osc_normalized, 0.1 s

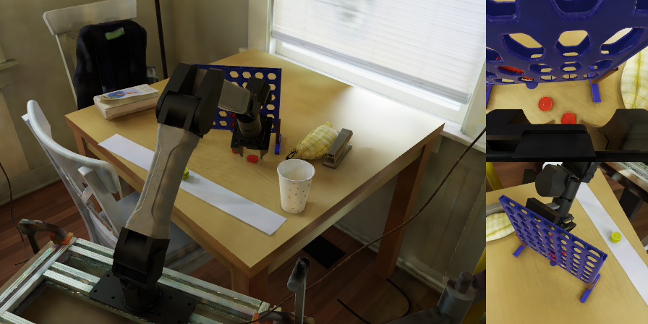R 544 -17 21, 58 11 -80, 19 -98 0, 53. Camera -405 -364 726, 75 30 -59, 37 -93 0

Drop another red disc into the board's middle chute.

[0.001, 0.001, -0.014, 0.000, 0.000, 0.000, -0.43]
